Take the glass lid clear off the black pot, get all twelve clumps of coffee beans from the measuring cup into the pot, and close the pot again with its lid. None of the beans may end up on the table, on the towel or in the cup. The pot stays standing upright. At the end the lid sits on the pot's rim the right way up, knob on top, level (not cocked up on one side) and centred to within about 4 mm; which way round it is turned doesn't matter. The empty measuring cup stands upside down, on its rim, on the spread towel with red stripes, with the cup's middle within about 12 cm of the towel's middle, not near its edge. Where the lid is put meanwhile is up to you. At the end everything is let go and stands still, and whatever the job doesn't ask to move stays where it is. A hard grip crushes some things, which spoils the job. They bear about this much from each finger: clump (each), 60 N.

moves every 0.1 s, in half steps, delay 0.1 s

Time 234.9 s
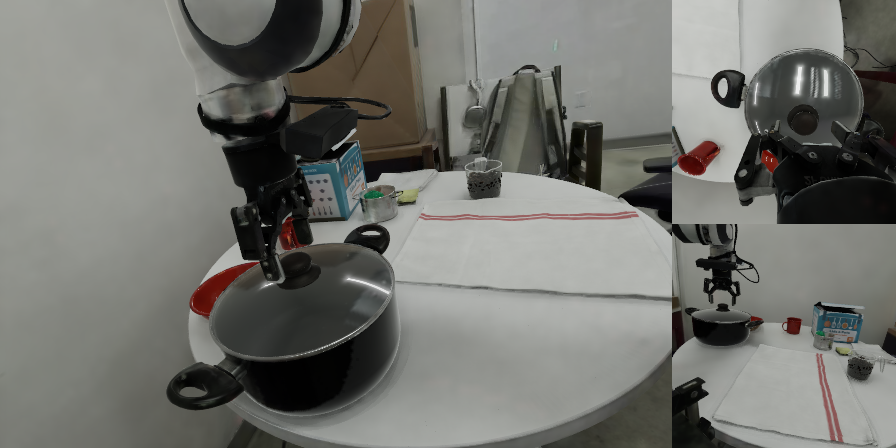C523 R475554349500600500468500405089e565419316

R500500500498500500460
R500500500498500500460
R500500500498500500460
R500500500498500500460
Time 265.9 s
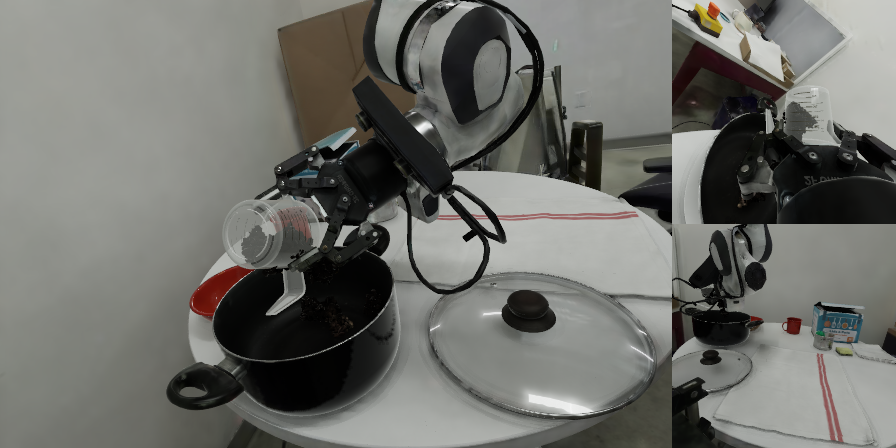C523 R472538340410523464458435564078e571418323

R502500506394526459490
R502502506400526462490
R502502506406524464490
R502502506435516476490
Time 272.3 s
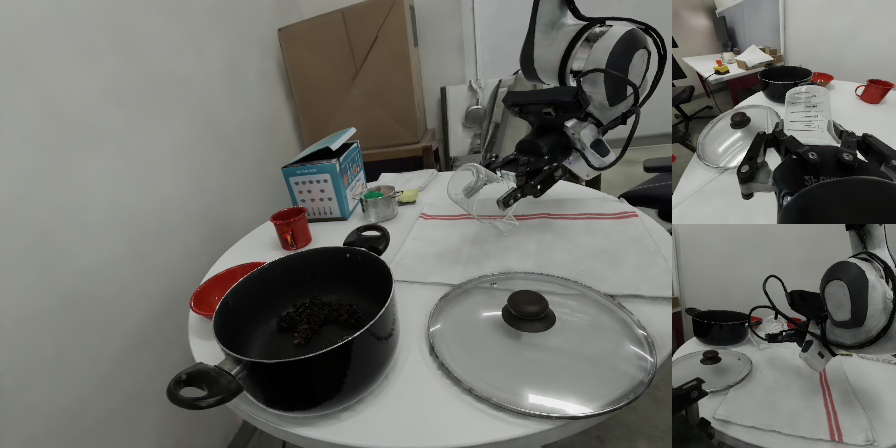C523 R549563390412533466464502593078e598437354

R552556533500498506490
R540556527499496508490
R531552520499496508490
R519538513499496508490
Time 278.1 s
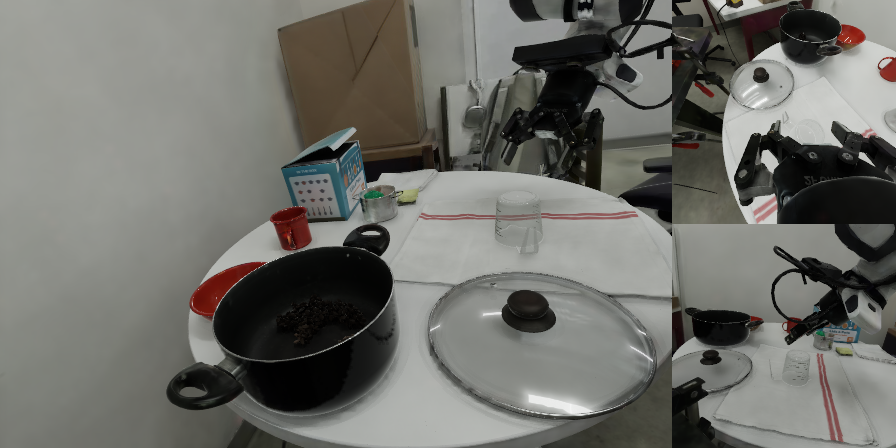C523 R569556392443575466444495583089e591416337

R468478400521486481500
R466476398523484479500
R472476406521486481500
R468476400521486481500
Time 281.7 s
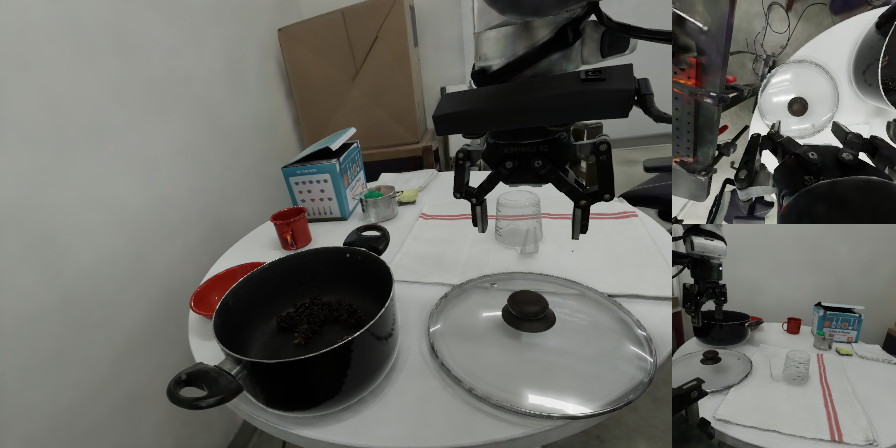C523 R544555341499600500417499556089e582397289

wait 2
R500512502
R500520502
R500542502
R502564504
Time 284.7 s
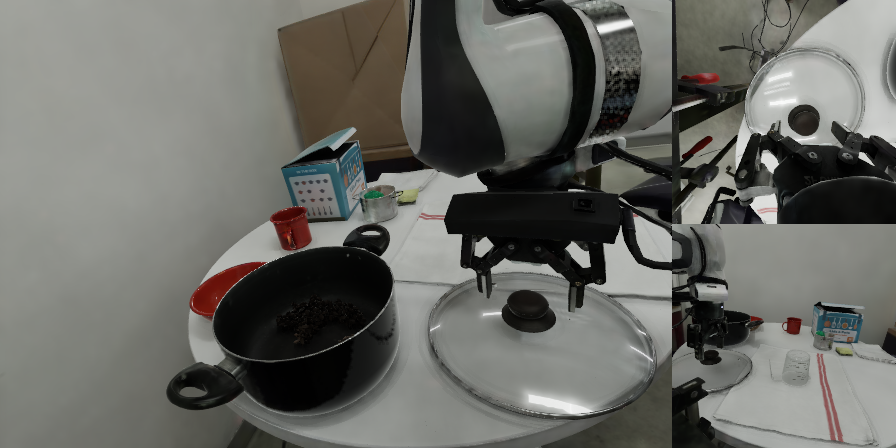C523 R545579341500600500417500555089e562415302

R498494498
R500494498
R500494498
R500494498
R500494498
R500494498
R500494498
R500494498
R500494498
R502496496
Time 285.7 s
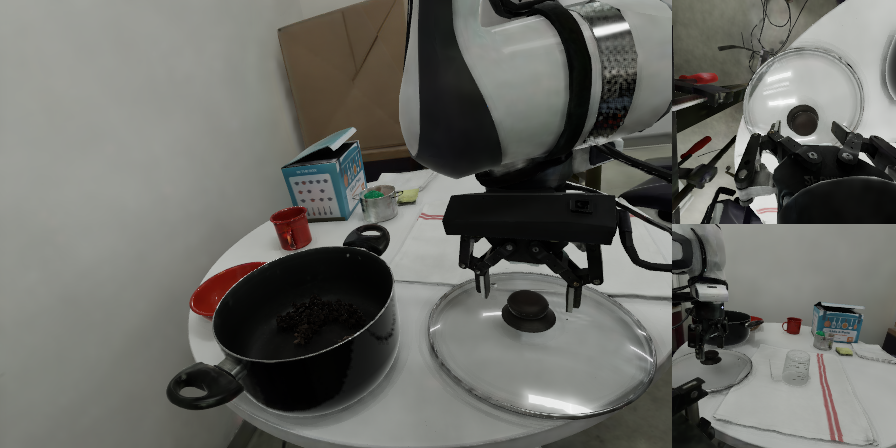C523 R544579342499600500417499555089e562415302

R502496496
R504498496
R504498496
R504500496
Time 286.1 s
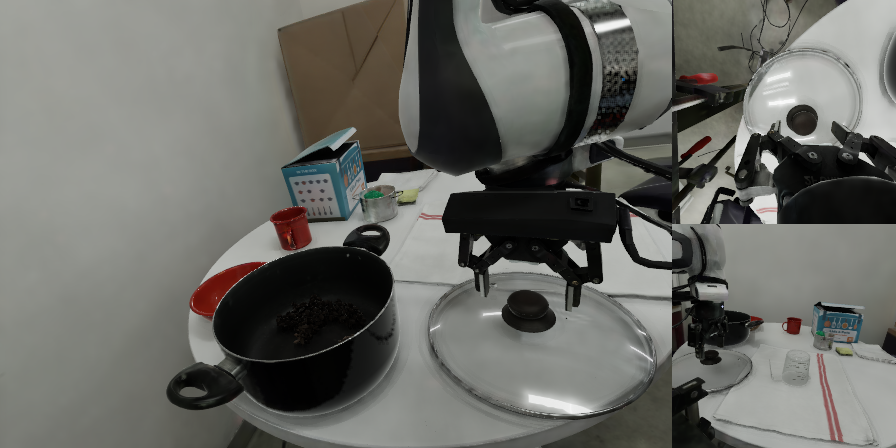C523 R544579341499600500417499555089e563415302

R502500498
hold
hold
hold
R498500500500500500460
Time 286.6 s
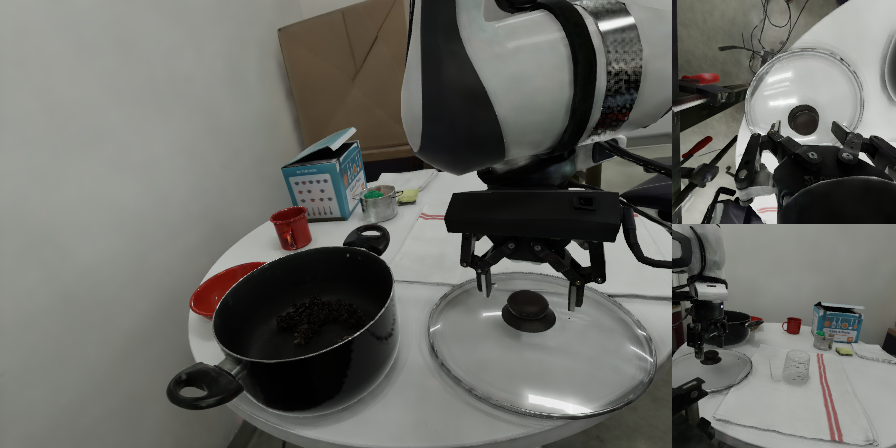C523 R544579341500600500417500555089e563414302

R500500500500500500460
R500500500500500500460
R500498502500500500460
R500498502500500500460
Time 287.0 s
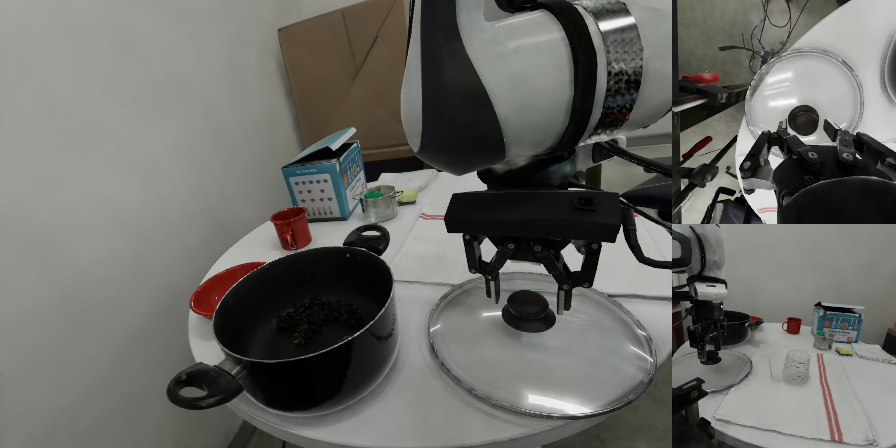C523 R544579341500600500416500555059e563414301

R500498502500500500460
R500494502500500500460
R500492500500500500460
R500472500500500500460
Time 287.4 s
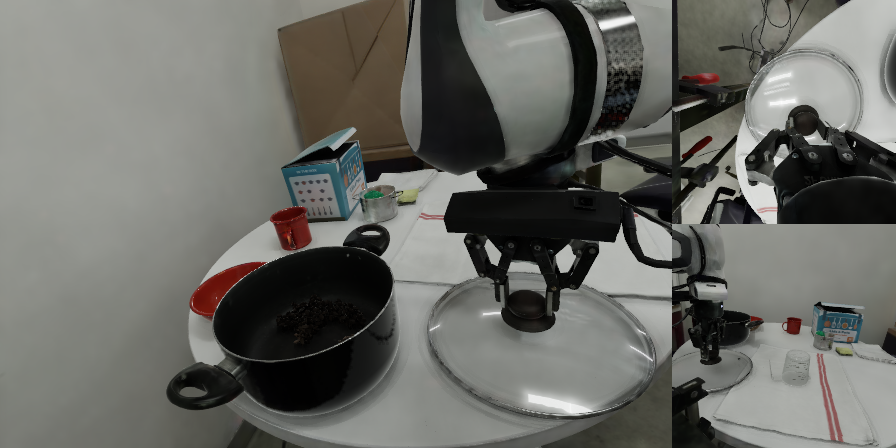C523 R544578341500600500416500555046e563414301

R500452500500502500460
R498416500
R494386496
R493358490
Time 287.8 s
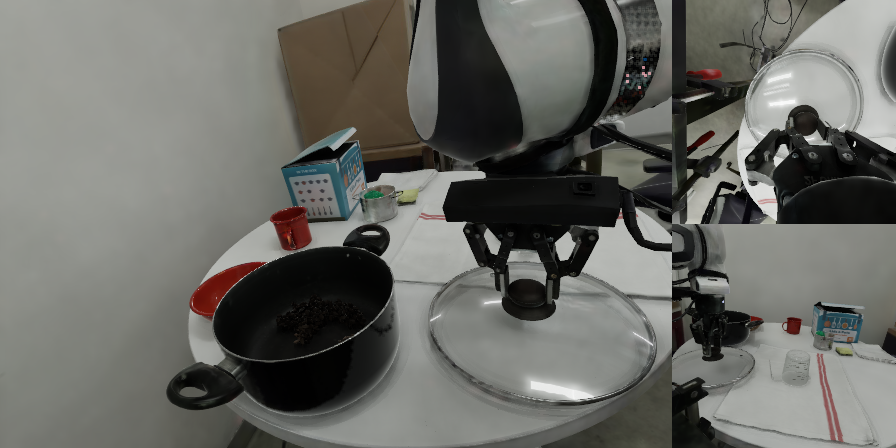C523 R545572343502600502416500554046e567409295

R491344481496504504490
R477346477494504506490
R464354474492504505490
R441386478492504507490
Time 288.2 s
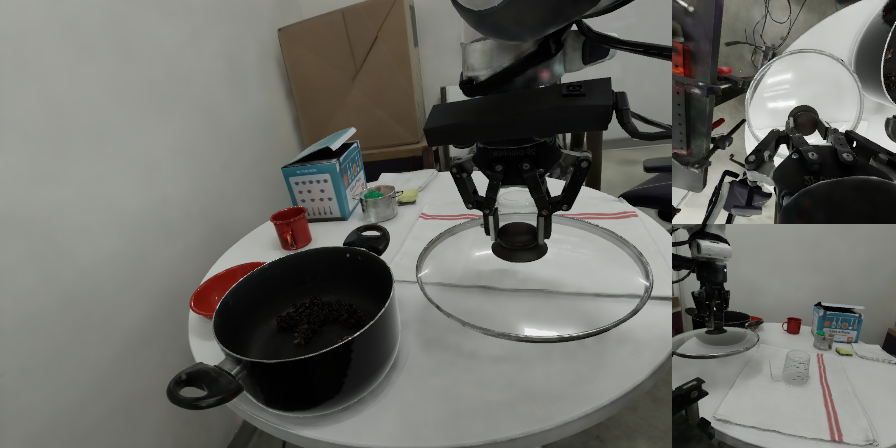C523 R542551344503600503416500554046e581398287

R425414487492504507490
R422438499494504506490e524490496
R409456516e475510478
R396466527
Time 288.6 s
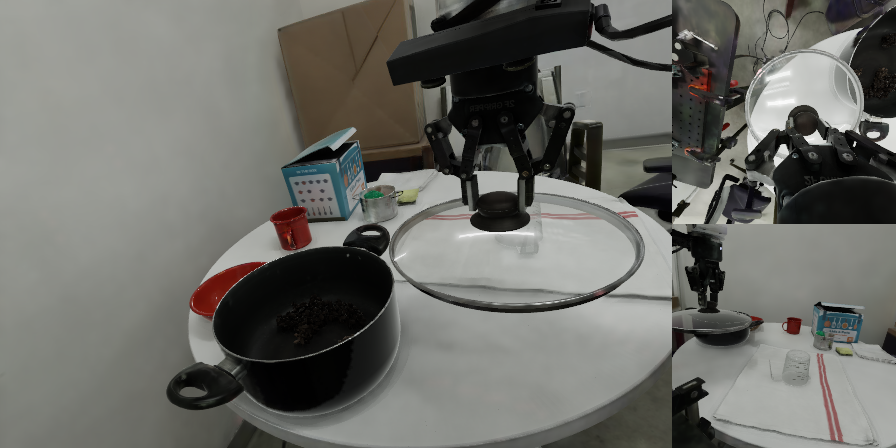C523 R534541340499600498416500554046e591393286

R388476533
R381488537506502496490
R381498541506500496490
R379504542506500496490
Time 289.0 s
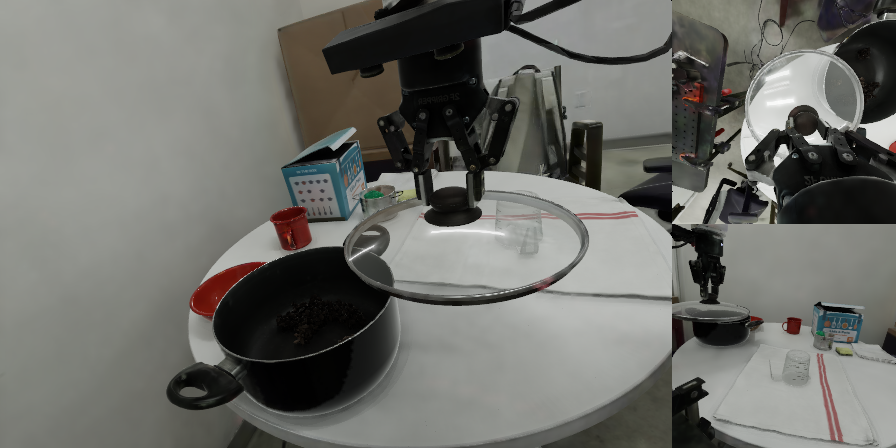C523 R520538341498600498417499555046e585395283

R379506542504500496490
R379508542
R377508540
R375508538
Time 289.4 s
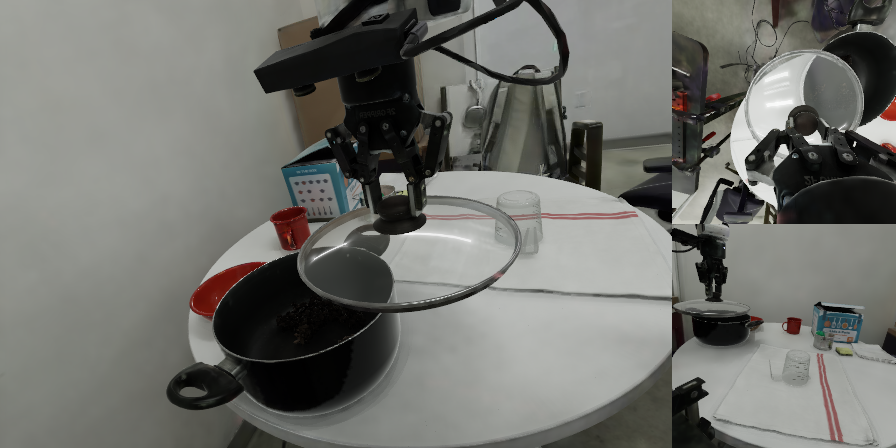C523 R508539343499600499417499556046e576401281

R375508536
R380510532
R404510528
R414510525
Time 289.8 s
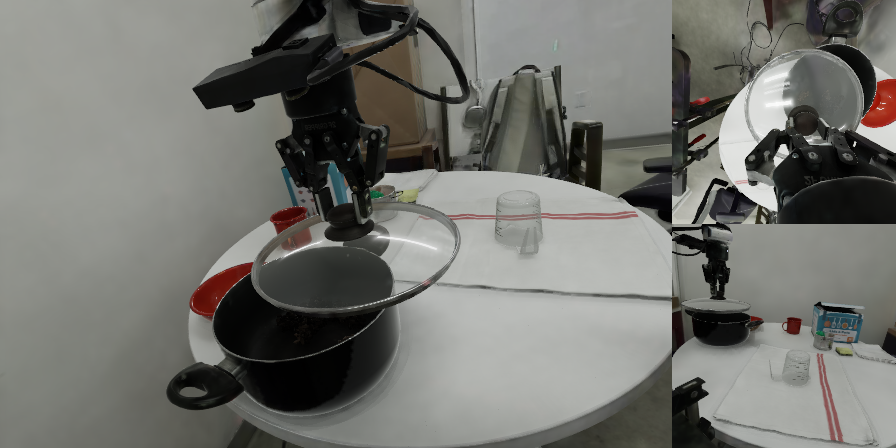C523 R492539346499600499416499554046e566408280

R424510523
R429508520
R435506518e458548505
R441506516e462544504
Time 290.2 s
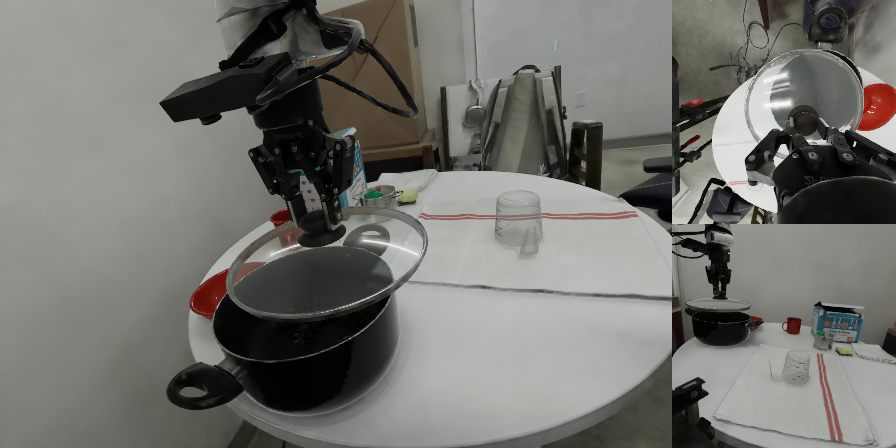C523 R485540348499600500416499554046e561413280

R449506515
R455506517
R459504517
R461504518
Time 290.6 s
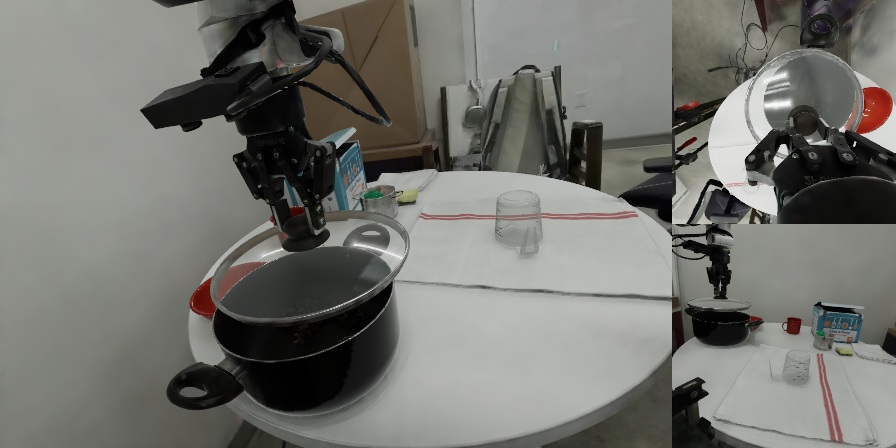C523 R481541348499600500416499554046e559416280

R459504515
R463504512
R469504510
R473504508
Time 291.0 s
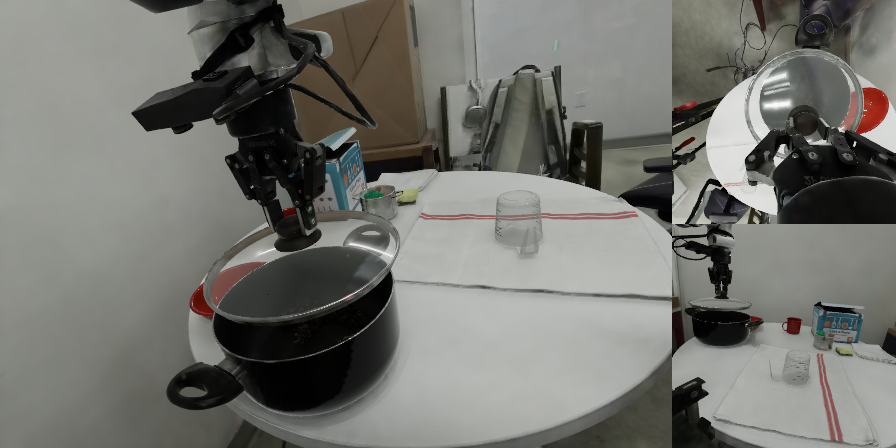C523 R479541349499600500416499554046e557417280

R477504509
R479502509
R480502507
R482502507
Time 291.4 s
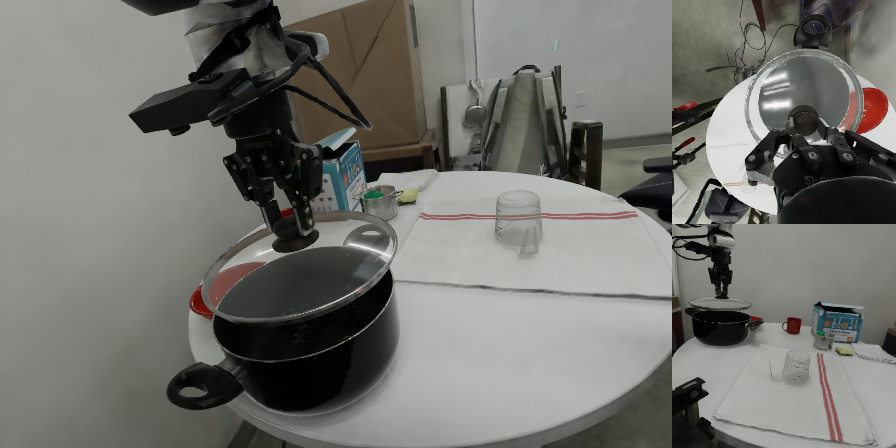C523 R478541349500600500416500555046e557418280

R484504505
R490502501
R496502500
hold
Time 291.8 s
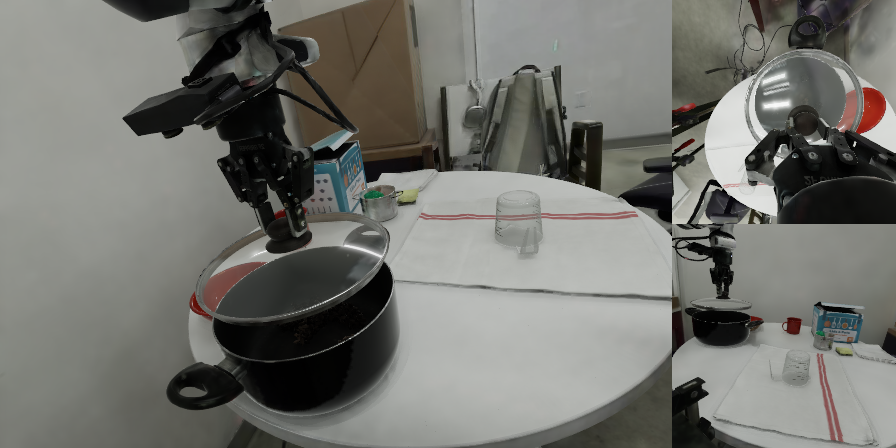C523 R475541350500600500417500556046e555420281

hold
R502498498
R504498498
R504498498
R504498498
R504498498
R504498498
R504498498
R504498498
R504498498
R504498498
R502498498
R502496498
R502496498
R502496498
R502496498
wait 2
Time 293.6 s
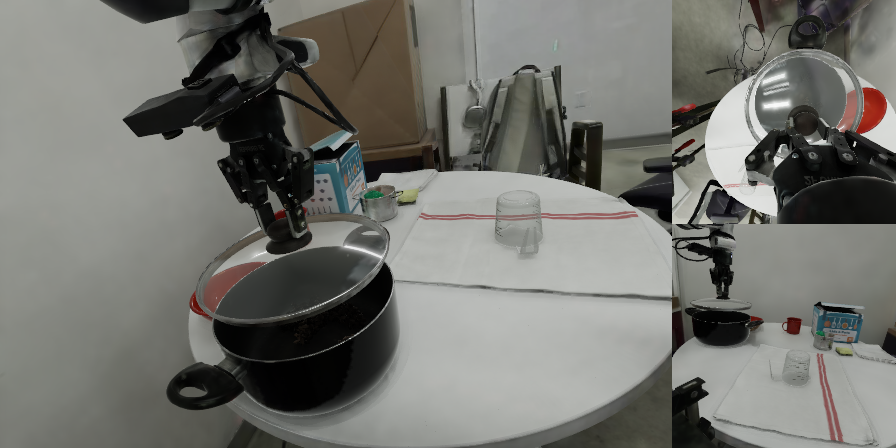C523 R476541350500600499417500556046e555420281

hold
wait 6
R498522504e490514501
R498566504e476536506
R498588504e467546508
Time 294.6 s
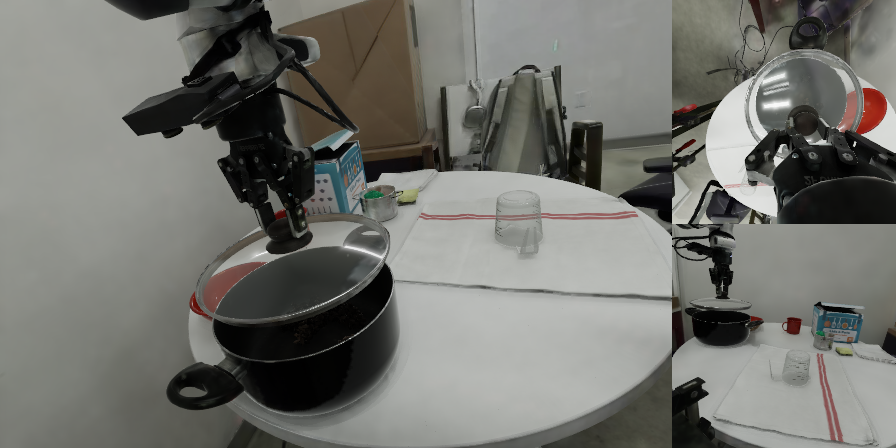C523 R476542349500600499417500556046e555420281

R496582506e469546508
R493562512
R489536513
R485518513
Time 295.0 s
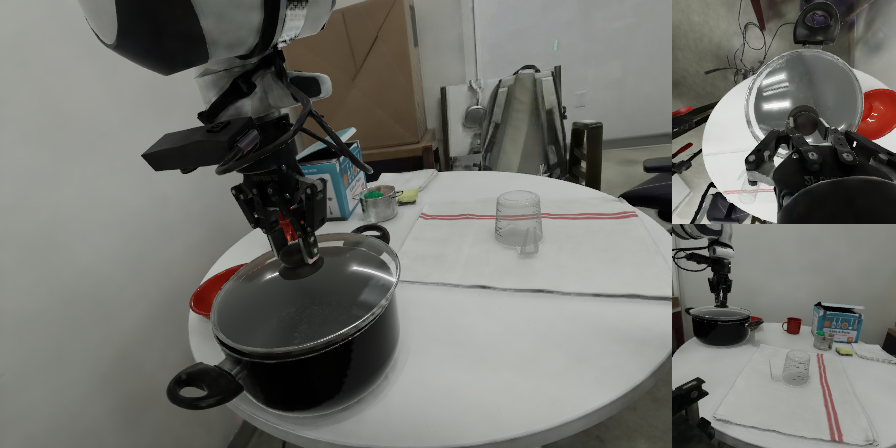C523 R478551349501600500417501556046e553423281

R483510511
R483510511
R485512509
R490512507
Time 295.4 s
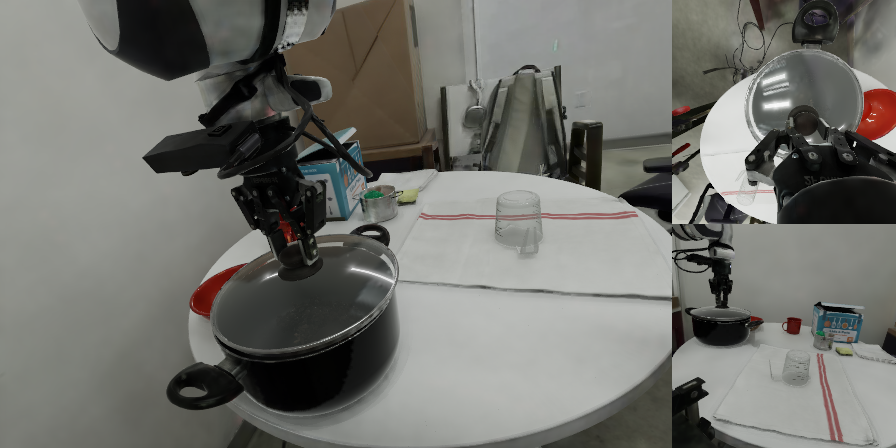C523 R477551349500600499417500556046e552424282

R494510506
R496508502
hold
hold
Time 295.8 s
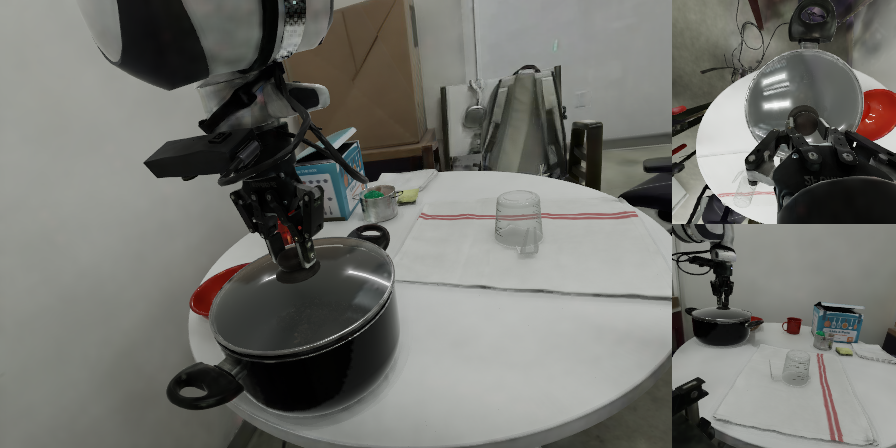C523 R476552350500600500417500555046e552425282

hold
R502496498
R502496498
R502496498
R502496498
R502496498
R502496498
R502496498
R502496498
R502496498
R502496498
R502496498
R502496498
R504496498
R504502498
R504510498
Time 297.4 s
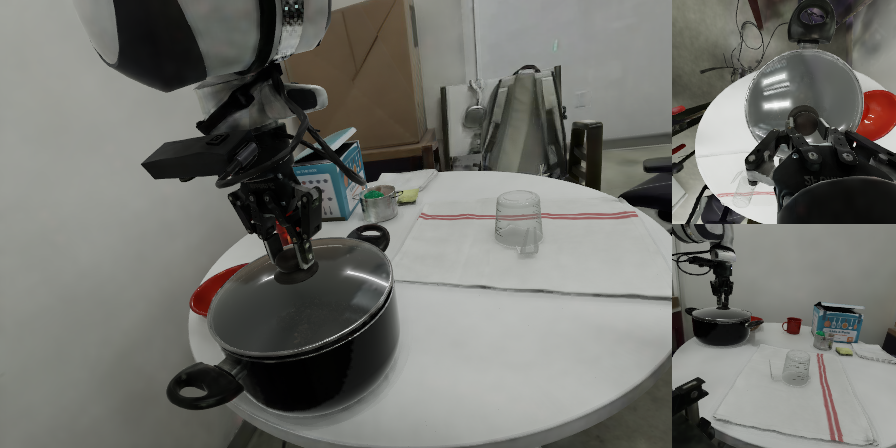C523 R475552350499600500417500555046e551426282

R504514500
R502520500
R502524500
R502528500
R500528502
R500526502
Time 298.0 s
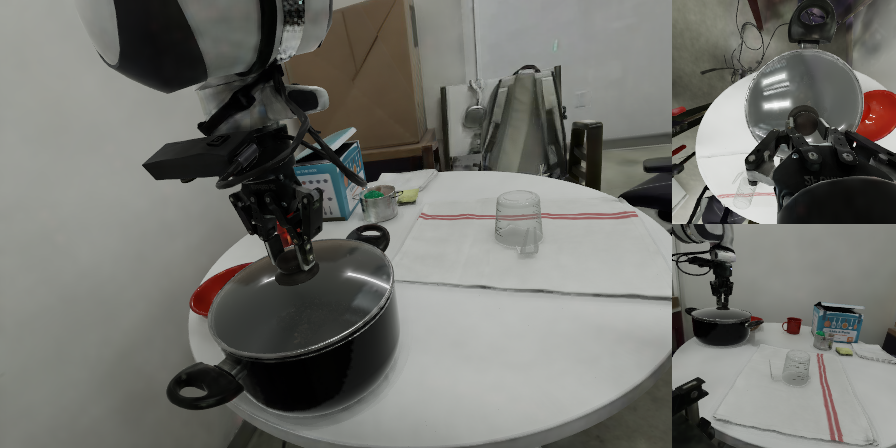C523 R476553350500600499417500556046e551426282

R500522504
R498520504
R498520504
R498518504
R498518504
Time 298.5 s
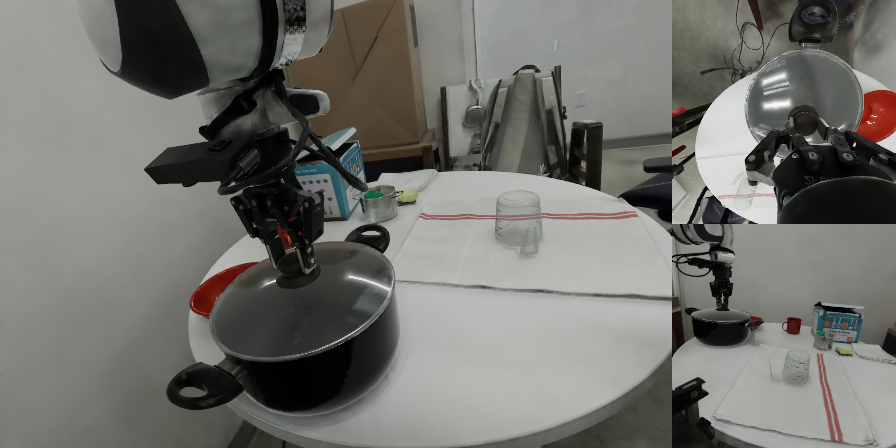C523 R475554350499600499417500556046e551426282

R500516504
R500514504
R500506504e498504504
R502492504e502496500
R502484502e506490498
R502484502e506492498
R502484502
R502484502
R502484502
R502484502
R502484502
R502486502
R502486500
